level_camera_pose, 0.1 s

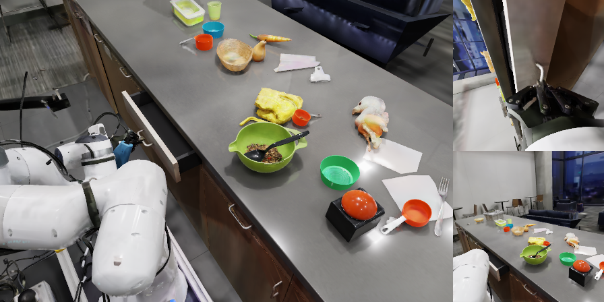R -343 887 907, 53 46 72, -40 88 -26, 8. Camera 787, 0 72 69, 100 0 0
R414722477553546572460588474008

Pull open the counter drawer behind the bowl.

R401722468552548571458587472000
